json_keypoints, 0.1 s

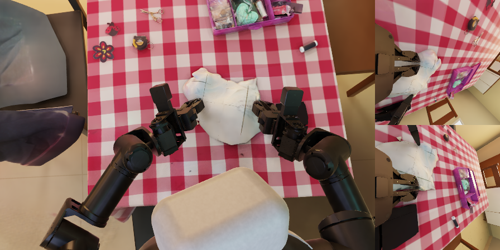R 409 -248 33, 65 5 -76, -13 -98 -17, 9. L 447 -54 33, 55 -48 -68, -12 -86 50, 5. Camera 143 28 1093, 21 -3 -98, -15 -99 0
{"right": {"points": [331.1, -254.0, 123.8, 411.3, -234.1, 35.6, 407.7, -262.6, 30.7]}, "left": {"points": [380.5, 3.9, 114.7, 445.2, -64.5, 39.2, 448.3, -42.8, 26.5]}}

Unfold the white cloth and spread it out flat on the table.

{"right": {"points": [331.2, -253.8, 123.8, 412.6, -222.1, 37.6, 406.6, -272.8, 28.8]}, "left": {"points": [380.5, 3.4, 115.2, 445.1, -65.1, 39.8, 448.3, -43.1, 26.9]}}
